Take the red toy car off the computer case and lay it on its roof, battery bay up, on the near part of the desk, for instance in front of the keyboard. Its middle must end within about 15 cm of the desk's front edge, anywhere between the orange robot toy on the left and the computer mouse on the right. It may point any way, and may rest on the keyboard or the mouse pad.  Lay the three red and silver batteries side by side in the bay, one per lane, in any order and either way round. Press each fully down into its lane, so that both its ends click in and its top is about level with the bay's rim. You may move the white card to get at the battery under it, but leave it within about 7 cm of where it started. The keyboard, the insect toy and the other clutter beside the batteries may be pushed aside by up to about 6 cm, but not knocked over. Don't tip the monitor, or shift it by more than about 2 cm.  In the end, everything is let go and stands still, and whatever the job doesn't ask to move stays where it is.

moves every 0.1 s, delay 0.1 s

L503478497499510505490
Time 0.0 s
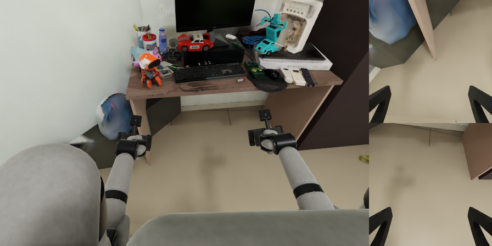C546 R582656383512567573598480501089e571603266 L442659381487568572598518500089e450602264

L506454496499519511490
L504442494500524514482
L501443494500523515489
L501445492499523515483
L503444493499524515489
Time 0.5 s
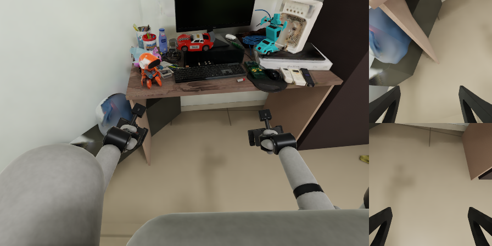C546 R582656383512567573598480501089e571603266 L446635377502568573586537464062e432593260

L502442494499524515483
L503443494499523515489
L504443493499523515483
L505443493499524514489
L505442494499524514483
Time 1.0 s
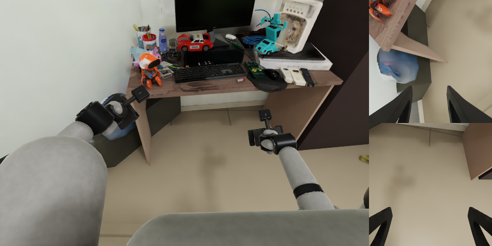C546 R582656383512567573598480501089e571603266 L449607373515572568552552433033e413571260

L505441494499524514489
L504464496500514508494
L501486499501505503500e496481501
L503503498e499495501
hold
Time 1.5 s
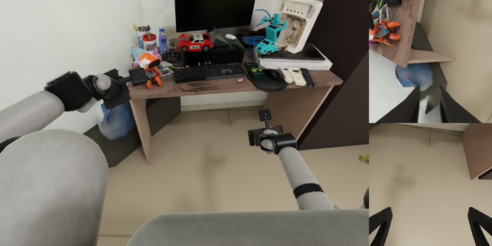C546 R582656383512567573598480501089e571603266 L451593372520575563530557423021e406553261

L500497502
L500497502
L501498501
hold
hold
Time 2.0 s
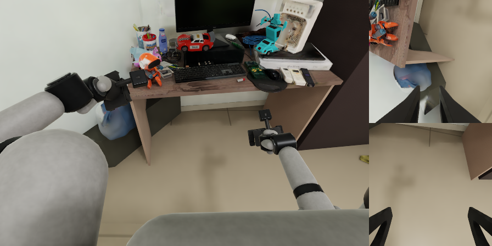C546 R582656383512567573598480501089e571603266 L450593372520575564530557424022e406553261

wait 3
R498499501e500500500
R493497503502499503500e500500500
R486492507504499506500e501500500
R477487510507498509500e501500500
R469481514509497512500e501499500
R466477515510498514500e501499501
R464474514510499516500e501499501
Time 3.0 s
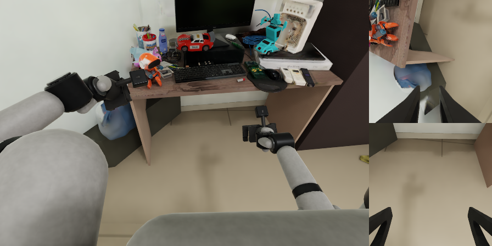C546 R570651388499559580600498503089e571603266 L450593372520575564530557424022e406553261

R461468514512499518500e502499501
R461464513512499520500e502499500
R462462511512500522500e502499501
R464459509511501524500e502499501
R467459507509501526500e503498501
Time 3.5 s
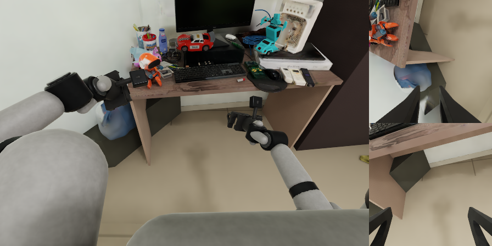C546 R550633393479538590593535507089e572602266 L450593372520575564530557424022e406553261

R471459505508502527500e503498501
R475461502507504527500e503498501
R478464500504504527500e502499500
R483469499502504527500e502499501
R487472499500505526500e502498501
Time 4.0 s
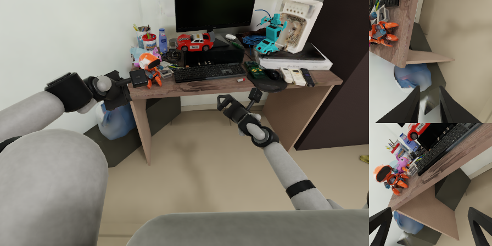C546 R537614395471515595565575508089e573602267 L450593372520575564530557424022e406553261

R488478497498505525500e502498501
R490483497497504524500e502499501
R493488497495504523500e502499501
R493493496494504521500e502499500
R493495495494503519500e502499500
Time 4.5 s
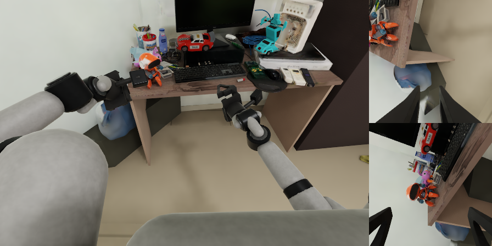C546 R532607393474509596528596498089e573601267 L450593372520575564530557424022e406553261

R493498495493503516500e502499500
R496500496493503514500e502499501
R494501496494501511500e501499501
R497501498496501508500e501499501
R498500498497501504500e501499501
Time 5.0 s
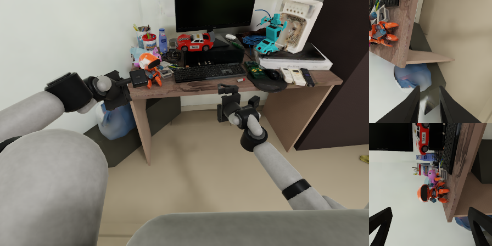C546 R530607391475513596505599488089e574601267 L450593372520575564530557424022e406553261

R498499499e501499501
hold
hold
hold
hold
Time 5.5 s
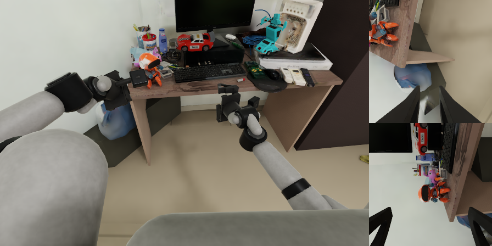C546 R530607391475514596504599487089e574601267 L450593372520575564530557424022e406553261

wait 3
B505501499
B510503498
B515504497
B518505497
B519506496
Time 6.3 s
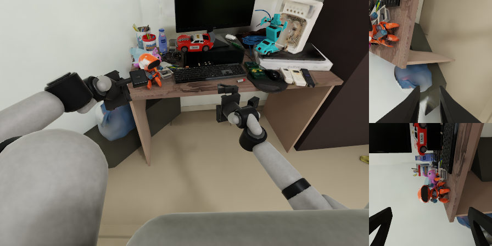C546 R530607392475514596504599487089e574601268 L450593373520575563530557424022e406553262

B519506496
B518506496
B518506497
B518506497
B519506496
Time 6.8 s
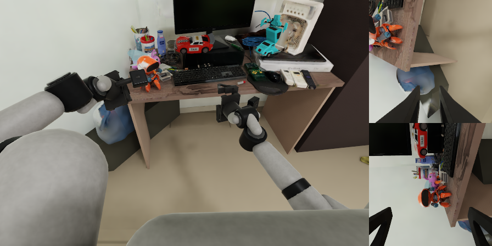C546 R531608393474514596504599487089e577602270 L452594373519575564531557424022e409554262

B519506496
B519506496
B519506496
B519506497
B519506497
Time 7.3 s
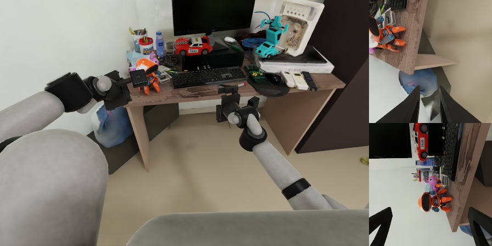C546 R530611398474514596504599487089e575605274 L451597378519575564531557424022e408557266

B518506497
B518506496
B518506496
B519506496
B519506496
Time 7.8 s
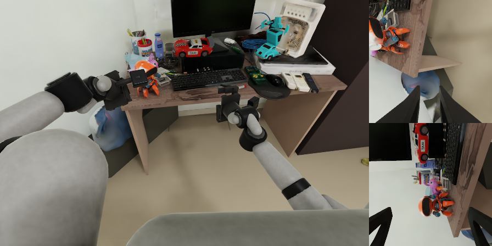C546 R532609392475514596504599487089e577604268 L453596372520575564530557424022e409556261

B519506497
B519506497
B519505496
B519505496
B519506496
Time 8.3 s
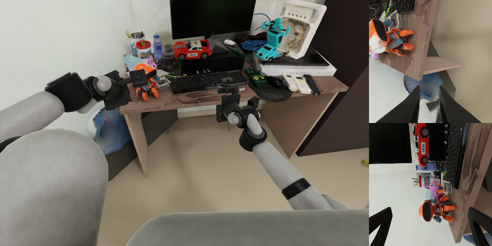C545 R530608394474514595504599487089e577602270 L452594373519575564531557424022e409554261

B518506496
B518506497
B518506497
B519506496
B519506496
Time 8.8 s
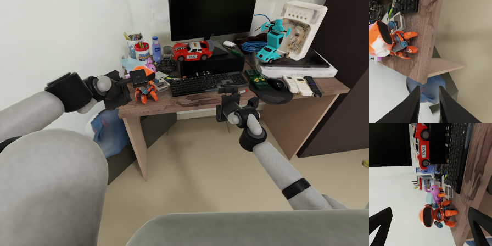C545 R531608395473514595504599487089e578602272 L452594374518575564532557424022e411555262

B519506496
B519506496
B519506497
B519506497
B519506496
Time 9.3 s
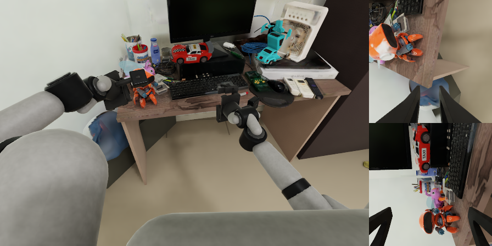C546 R531609394474514596504599487089e576603270 L452595374519575564531557424022e409555262

B518506496
B518506496
B518506496
B519506497
B519506497
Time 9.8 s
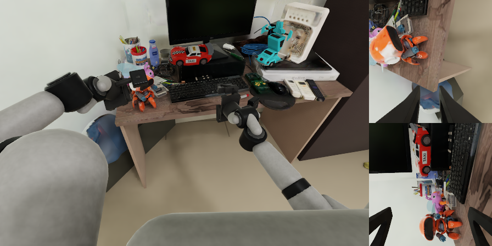C546 R534610396474514596504599487089e580605272 L455597376519575564531557424022e412557264

B519506497
B519506496
B518506496
B518506496
B518506496
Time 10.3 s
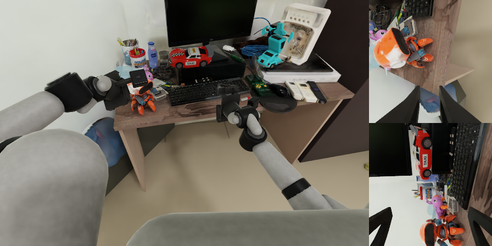C547 R532610392475514596504599487089e577604268 L453596373520575564530557424022e409556262

B519506497
B519506497
B519506497
B519506496
B519506496
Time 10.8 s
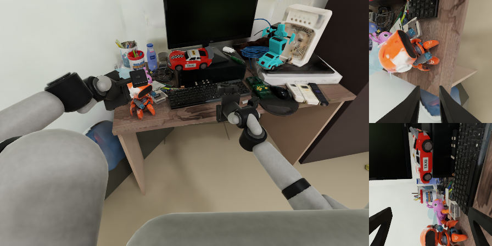C545 R532608398472514595504599487089e581602275 L454594376518575564533557425022e413555263

B519506496
B519506496
B519506496
B518506497
B518506497
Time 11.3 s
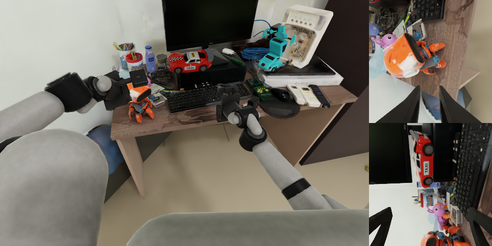C546 R532610395474514595504599487089e578604271 L453596374519575564531557424022e410556262

B518506496
B519506496
B519506496
B519506496
B519506497
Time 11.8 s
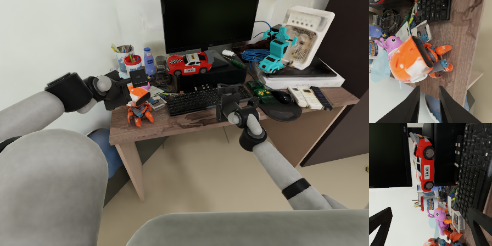C546 R529608395473514595504599487089e576602272 L451594374519575564532557424022e409555261

B518506497
B518506496
B518506496
B519506496
B519506496
